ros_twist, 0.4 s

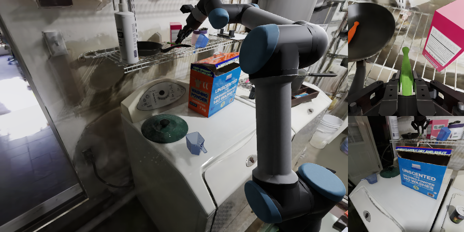R 812 -120 364, 60 23 -77, 36 -93 1, 19. Camera 19 537 564, 65 -51 -57, -61 -79 1

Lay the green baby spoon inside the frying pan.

twist: {linear: {x: 0.095, y: 0.247, z: 0.047}, angular: {x: -0.11, y: 0.10, z: -0.02}}
gripper: {position: 0.000}
